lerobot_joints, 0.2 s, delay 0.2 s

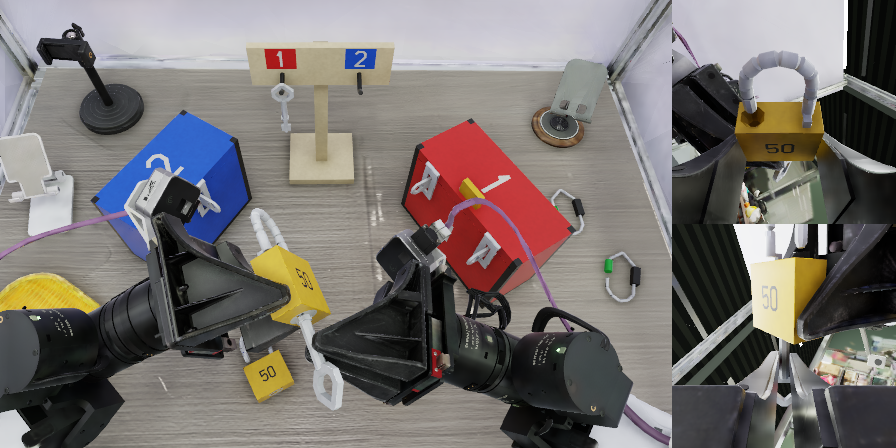R joints 55 60 21 64 -20 116, 104 -2 364, 21 89 42, -19 45 -87, 7. L joints -44 56 23 61 26 -100, 137 25 368, 27 -87 42, -17 39 91, 54. Camera 5 0 720, 48 -2 -88, -1 -100 2
{"right_j1.pos": 55.0, "right_j2.pos": 59.6, "right_j3.pos": 21.2, "right_j4.pos": 64.4, "right_j5.pos": -19.5, "right_j6.pos": 115.9, "right_grip.pos": 8, "left_j1.pos": -44.2, "left_j2.pos": 55.7, "left_j3.pos": 22.8, "left_j4.pos": 60.8, "left_j5.pos": 25.8, "left_j6.pos": -99.8, "left_grip.pos": 62}

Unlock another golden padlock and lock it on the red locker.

{"right_j1.pos": 55.1, "right_j2.pos": 59.1, "right_j3.pos": 20.9, "right_j4.pos": 63.9, "right_j5.pos": -18.9, "right_j6.pos": 115.7, "right_grip.pos": 0, "left_j1.pos": -42.5, "left_j2.pos": 47.0, "left_j3.pos": 35.0, "left_j4.pos": 22.7, "left_j5.pos": 29.8, "left_j6.pos": -94.0, "left_grip.pos": 15}
